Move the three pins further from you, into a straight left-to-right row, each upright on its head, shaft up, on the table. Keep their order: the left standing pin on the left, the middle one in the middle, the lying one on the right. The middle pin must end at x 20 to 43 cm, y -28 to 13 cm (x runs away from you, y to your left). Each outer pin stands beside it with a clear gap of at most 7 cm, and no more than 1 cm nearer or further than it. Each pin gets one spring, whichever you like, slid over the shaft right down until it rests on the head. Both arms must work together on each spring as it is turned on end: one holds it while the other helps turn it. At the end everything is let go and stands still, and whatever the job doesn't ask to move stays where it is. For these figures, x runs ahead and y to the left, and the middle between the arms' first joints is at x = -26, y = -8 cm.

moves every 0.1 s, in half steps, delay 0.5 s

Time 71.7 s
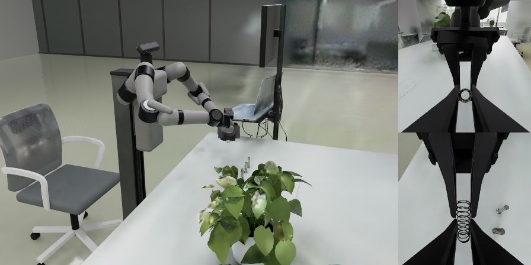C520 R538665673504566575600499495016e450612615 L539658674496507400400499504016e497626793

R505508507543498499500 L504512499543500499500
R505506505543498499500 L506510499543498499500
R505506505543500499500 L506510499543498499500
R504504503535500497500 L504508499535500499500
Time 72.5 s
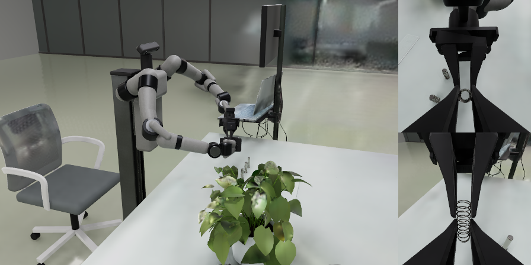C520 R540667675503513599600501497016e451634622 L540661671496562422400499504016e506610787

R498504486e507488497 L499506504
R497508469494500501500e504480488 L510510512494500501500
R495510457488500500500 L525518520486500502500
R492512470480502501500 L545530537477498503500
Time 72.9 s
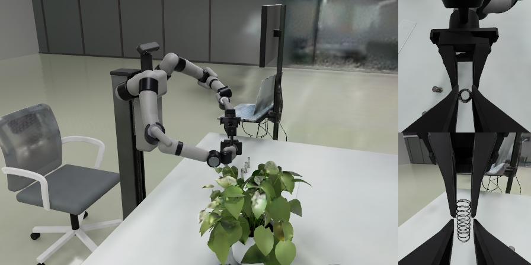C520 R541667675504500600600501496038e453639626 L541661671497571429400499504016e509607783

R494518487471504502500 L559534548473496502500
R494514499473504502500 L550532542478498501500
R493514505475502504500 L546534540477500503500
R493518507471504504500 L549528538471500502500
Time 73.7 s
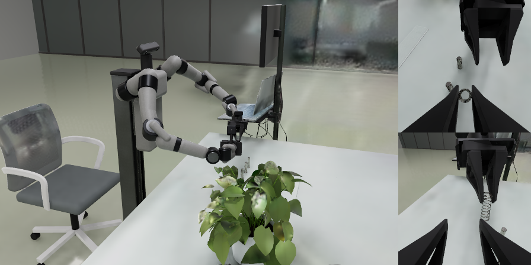C520 R540668670507518598600500493040e451630621 L553668679495552415400499505016e505614788

R498510500484502501500 L515518510488502502500
R496514501482502501500 L510518504492502501500
R493518503475504502500 L510518504492502499500
R493512507475504502500 L511520506492500499500
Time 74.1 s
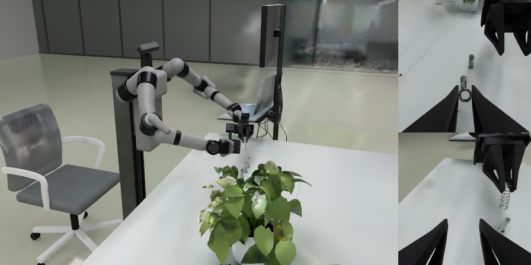C520 R539671672509538592599501490040e450624617 L564673687497536407400499503016e503622788

R498506500482502501500 L503520507
R496512499479502503500 L500512500
R495518503475504502500 L502504498
R495512507476504500500 L500504500
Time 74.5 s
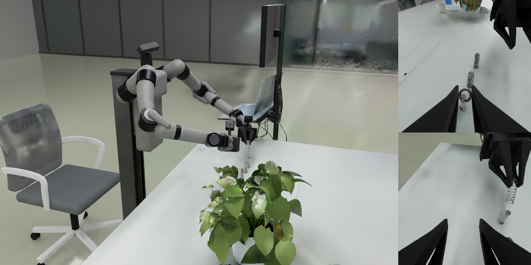C520 R539673673510550586599501488040e449619616 L567677689496529404400499504016e502628786

R498506502482502501500 L500506500
R498508498484502501500
R498512500482502501500
R495512507480502501500
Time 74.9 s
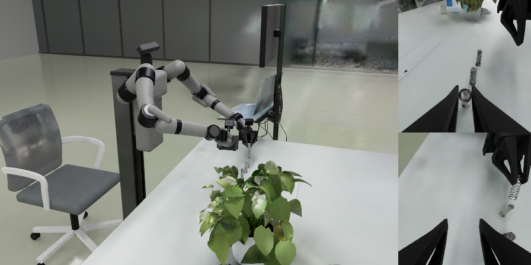C520 R538675674511562578599501485040e449614615 L568680689496528404400499504016e502631784

R500508502484502501500
R501502504492500501500
hold
R498506500
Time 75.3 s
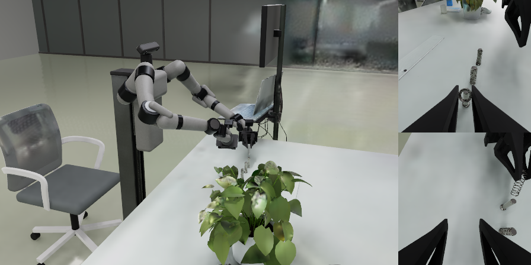C520 R538677675511571569599501483040e450611615 L568681689496528404400499504016e502632783

R498506500
R498506500
R498504500
hold
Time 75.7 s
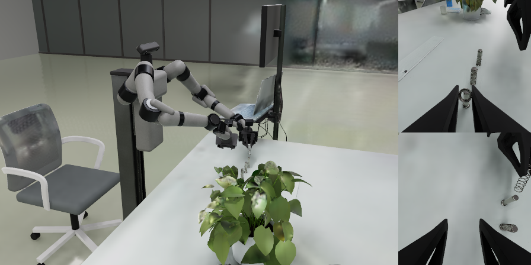C520 R538677675512576564598500482040e451609616 L568681689496527404400499504016e502632783

hold
L498500498
L497502495
L497504493
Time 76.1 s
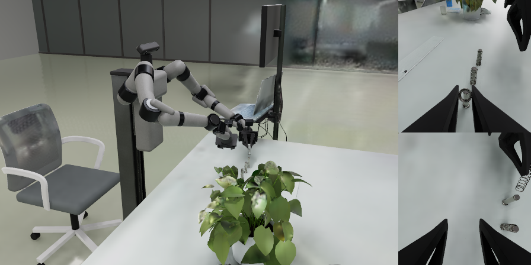C520 R537677675511576564598500482040e451609616 L568681689496527404400499504016e502632783

L496506489
L496508489
L499508492
L499508494
L499504496
L500502498
hold
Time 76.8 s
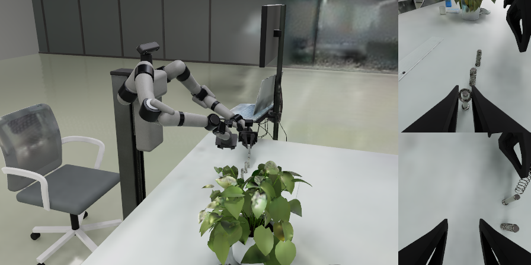C520 R537678675511576564598500482040e451609616 L567681688495527404400499505016e502633783

hold
hold
hold
hold
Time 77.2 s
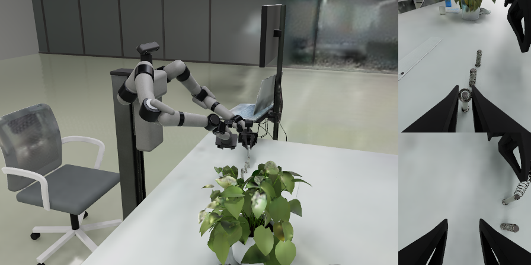C520 R537678675511576564598500482040e451609616 L567682687495527404400499505016e502633782

hold
L500502498
hold
L498504498
L498506498
L498508498
L499506496
L499506494
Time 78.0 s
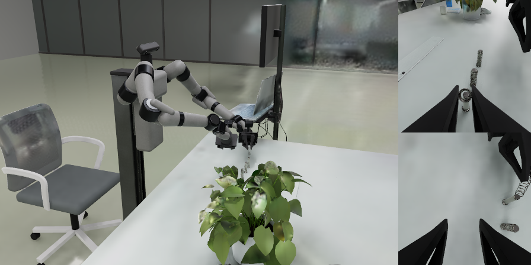C520 R537678675511576564598500482040e451609616 L567682687496527404400499504016e502633782

L497506491
L497506493504500501500
L499508496508500501500
L499508496522500501500
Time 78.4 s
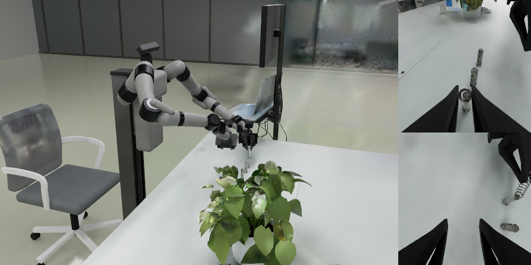C520 R537678675511576564598500482040e451609616 L567683687496527404400499504016e502634781

L497510493535500499500
L496512497543500499500
L500510500541500498500
L501510506527500498500
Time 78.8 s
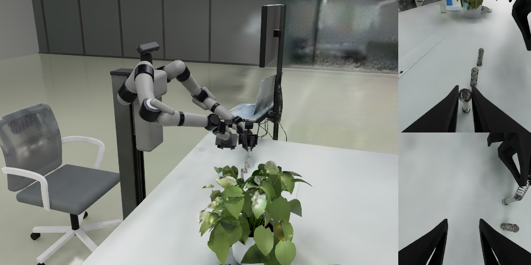C520 R537678675511576564598500482040e451609616 L567684685496529404400499504016e503633781

L501512504524500500500
L498514500528500500500
L497510495528500500500
L498500490520500499500
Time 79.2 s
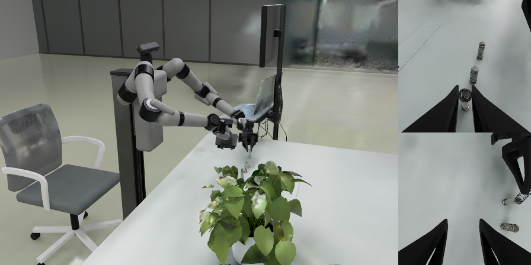C520 R537678675511576564598500482040e451609616 L567683682496551414400499504016e506626780

L504492490519502497500
L503492492512502498500
L501494494
hold
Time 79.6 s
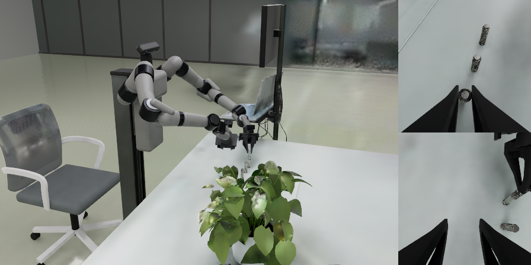C520 R537678675511576564598500482040e451609616 L567687683497566425400498502016e509621778

L496502499
hold
hold
hold
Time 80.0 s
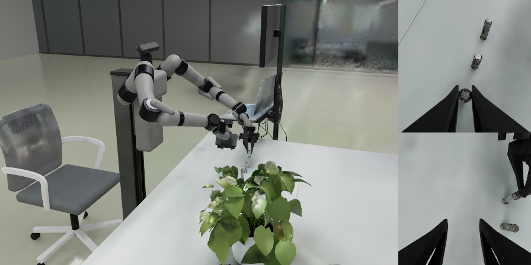C520 R537678675511576564598500482040e451609616 L568686681498572430400499503016e510619776

hold
L500506500
L500512500
L498524498
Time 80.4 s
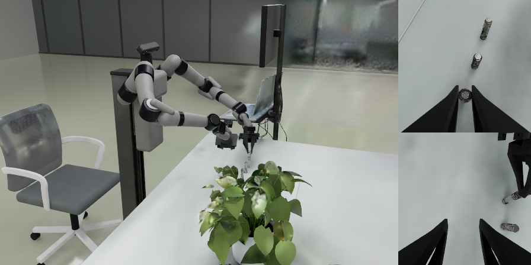C520 R537678675511576564598500482040e451609616 L567686681497572431400499503016e510619775

L498538500
L496544499
L496538499
L496526497
L496518497
L498508498498500502518
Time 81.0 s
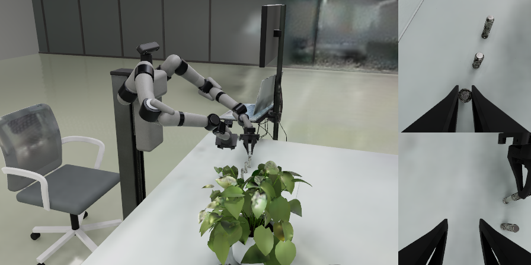C520 R537678675511576564598500482040e451609616 L568690681498573432400500503016e510620774

L498504498498500502518
L500498502498500500513
L499490504
L501468518
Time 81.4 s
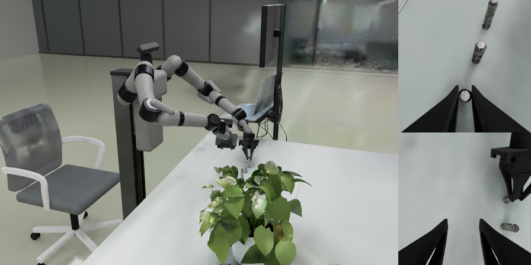C520 R537678675511576564598500482040e451609616 L567696681497573432400499503016e510623773

L503448531
L504426551
L496416564
L485418581
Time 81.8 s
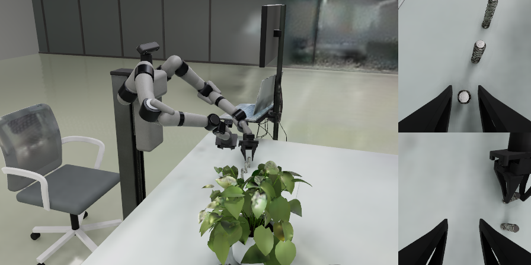C520 R537678675511576564598500482040e451609616 L567696681497573432400499504033e510623774

L480424592
L479442584
L483456568
L491476535
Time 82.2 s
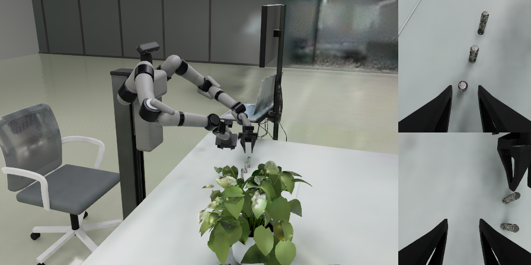C520 R537678675511576564598500482040e451609616 L565682688497572430400499504033e508615782

L494490513
L498496502
hold
hold
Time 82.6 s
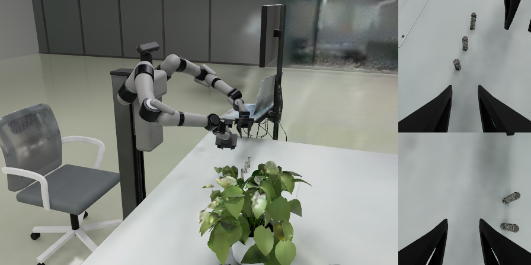C520 R537678675511576564598500482040e451609616 L562670703498573431400499502033e503603793

hold
hold
hold
hold
hold
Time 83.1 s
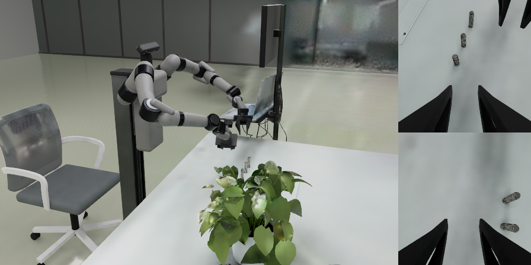C520 R537678675511576564598500482040e451609616 L561669704498573431400499503033e501600795

hold
hold
hold
hold
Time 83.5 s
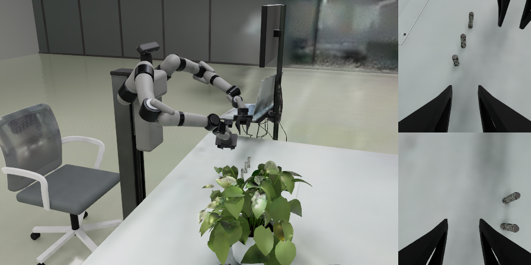C520 R537678675511576564598500482040e451609616 L561669705498572431400499503033e501600795

hold
hold
hold
hold
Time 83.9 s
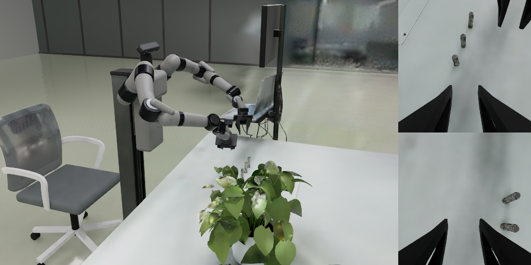C520 R537678675511576564598500482040e451609616 L561669705498572431400499503033e501600795

hold
hold
hold
hold
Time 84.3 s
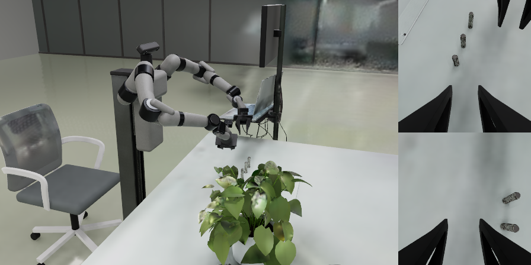C520 R537678675511576564598500482040e451609616 L561669705498572431400499503033e501600795

done
